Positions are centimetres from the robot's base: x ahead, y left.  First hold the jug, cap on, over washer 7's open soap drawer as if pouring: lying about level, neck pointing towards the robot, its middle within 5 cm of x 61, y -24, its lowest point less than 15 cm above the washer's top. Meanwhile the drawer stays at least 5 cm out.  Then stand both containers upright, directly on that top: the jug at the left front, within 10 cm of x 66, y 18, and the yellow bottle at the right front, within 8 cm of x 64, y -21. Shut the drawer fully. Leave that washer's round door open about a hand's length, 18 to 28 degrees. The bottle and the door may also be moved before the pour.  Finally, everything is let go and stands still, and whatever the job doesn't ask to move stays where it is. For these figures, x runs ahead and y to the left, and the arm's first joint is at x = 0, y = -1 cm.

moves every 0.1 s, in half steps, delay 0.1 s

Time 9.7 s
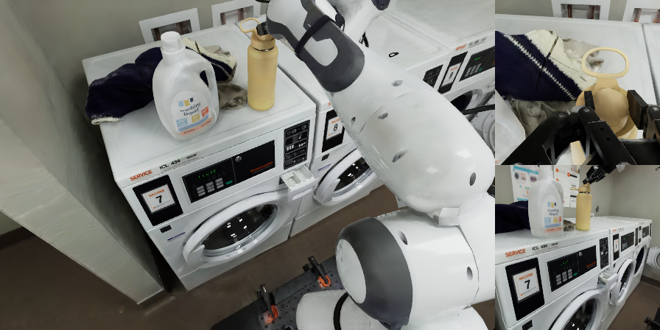C553 R515596436451553569582501557039e557580275

R505504483
R503504486
R503504486
R503504486
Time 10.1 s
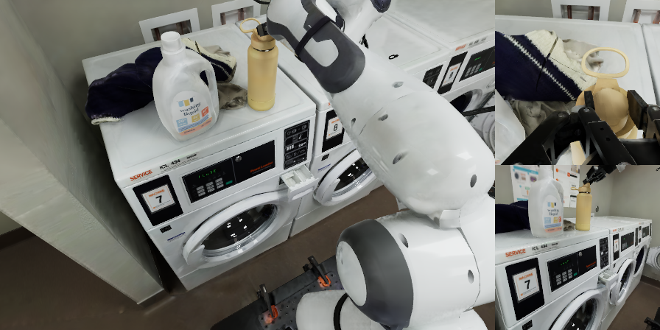C553 R515596436451553569582501557039e556580275

R504504488
R503504490
R502504495
R501504497
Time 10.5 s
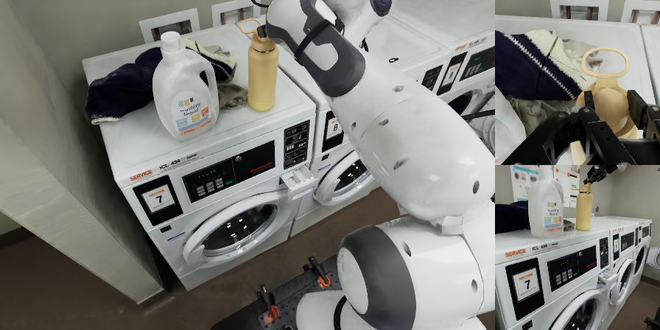C553 R515596434452552570583500556039e556579273

hold
hold
hold
R502502499499500498540
R503500497499500498540
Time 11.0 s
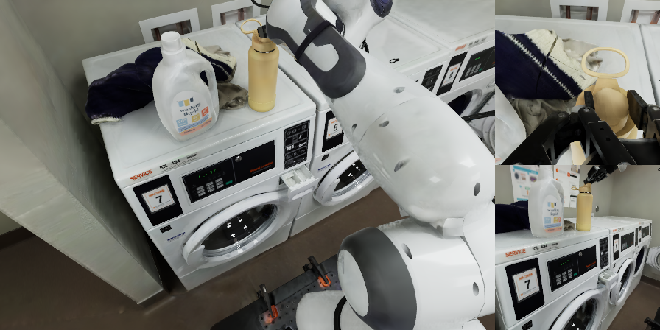C553 R516596434452552570583500556039e556579273

R508490482499500498540
R513480467499500498540
R511464438499498498533
R506454412497496499524
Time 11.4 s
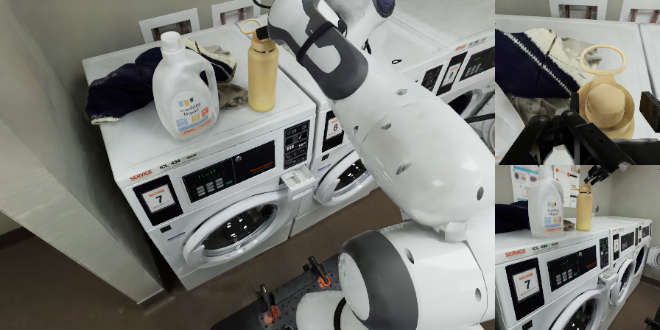C553 R517595432452553570583500556068e556579270

R480450382495492498515
R455452361494490496507
R420468355492486495500
R395482355491486493500
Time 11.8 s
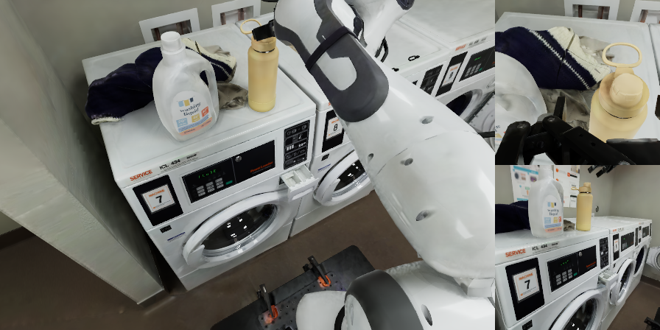C553 R514587417449553567580501560088e556580259

R372504375492486490500
R360518394491488488500
R367528423491490488500
R378530447491490488500
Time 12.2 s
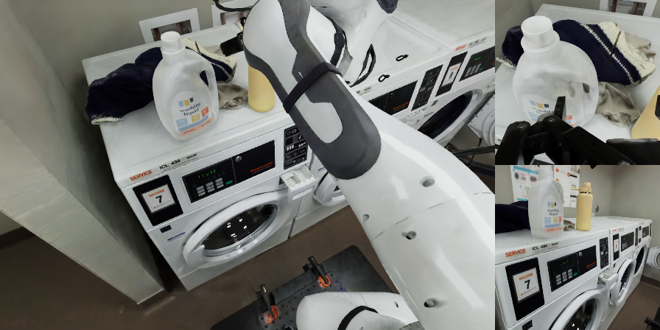C553 R494586397444557560574501568088e555583247

R403524474494494489500
R420518491495496491500
R443510506498498494500
R459502515
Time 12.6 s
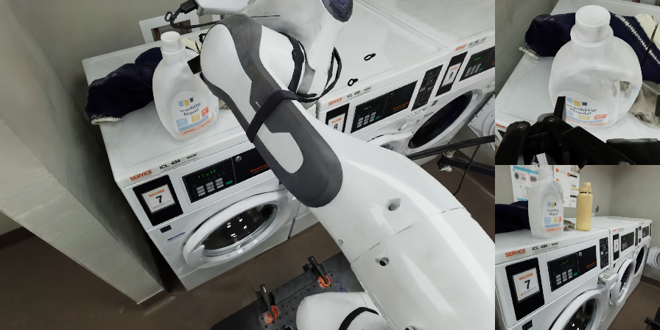C553 R479591390443561555570501571088e553583245

R474494522
R482488521
R484486521
R486484520
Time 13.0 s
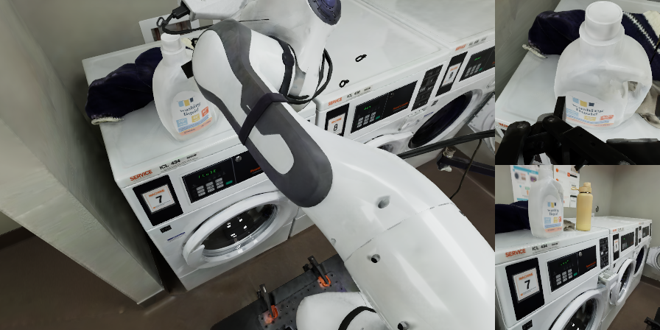C553 R477592390443561554569501572088e553583246

R486484520
R486484520
R487486518
R490490514
R495496510
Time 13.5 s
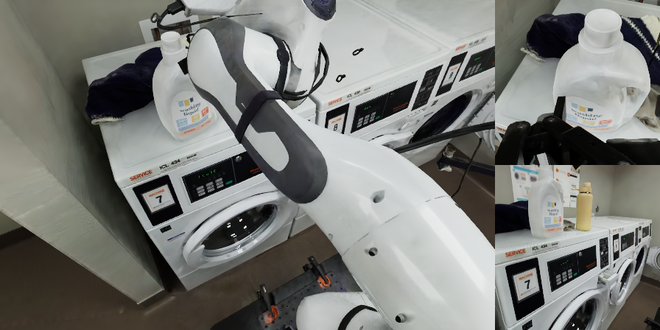C553 R475591392444561555570500571088e553583248

R500498504
hold
R506500498
R505500496
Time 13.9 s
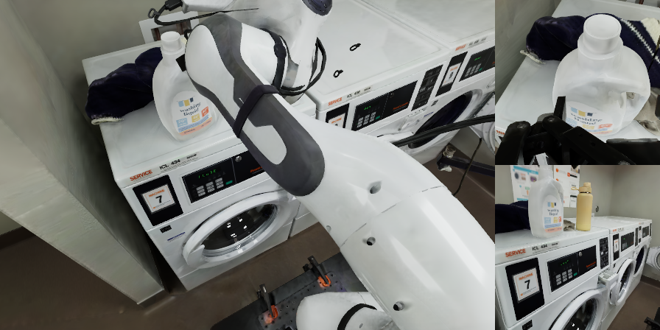C553 R474590393444561555570500571088e553582250

R505502496
R505502496
R505502496
R505502496
R505502496
R503502497
R503504497
R501506497
R501506497
R501504497
